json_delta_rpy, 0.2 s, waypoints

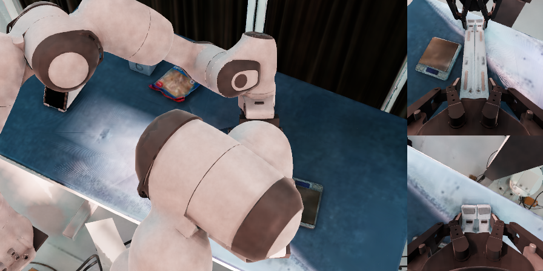R 295 -296 15, 0 0 -100, -52 85 0, 56. L 473 -188 65, -42 -27 -87, -52 86 -1, 57. Camera -158 -399 1193, 47 27 -84, 50 -86 0

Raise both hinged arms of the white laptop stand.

{"right": {"position": {"x": -2.0, "y": 1.3, "z": -1.0}, "rotation": {"roll": 0.1, "pitch": 0.3, "yaw": 0.7}, "grip": 0.19}, "left": {"position": {"x": -14.6, "y": -5.4, "z": 40.7}, "rotation": {"roll": 6.9, "pitch": -9.9, "yaw": 0.3}, "grip": 0.19}}
